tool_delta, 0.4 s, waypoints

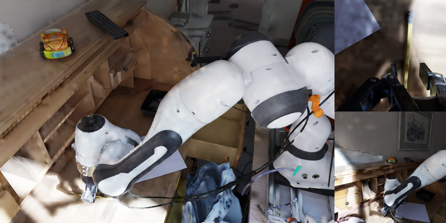R -248 782 484, -17 99 3, -15 1 -99, 34. Camera 803, 0 65 76, 100 0 0

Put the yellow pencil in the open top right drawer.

R494501520500497500499
